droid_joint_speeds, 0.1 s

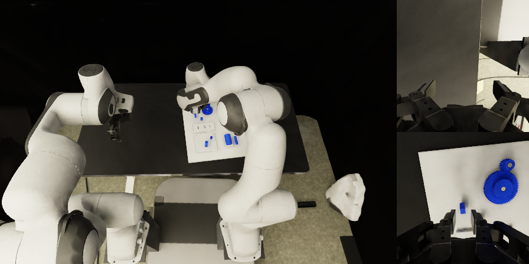R joints 1 30 18 -114 -15 142 -17, 578 -60 65, 0 0 -100, 0 -100 0, 24. L joints -1 -40 1 -154 1 112 44, 324 250 297, -4 1 -100, -100 0 4, 85. Camera -182 -46 1140, 50 -2 -86, -3 -100 1

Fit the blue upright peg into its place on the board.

[-0.03, 0.10, 0.03, 0.05, -0.09, 0.04, -0.42, 0.71, 0.00, 0.00, 0.00, 0.00, 0.00, 0.00, 0.00, 0.00]
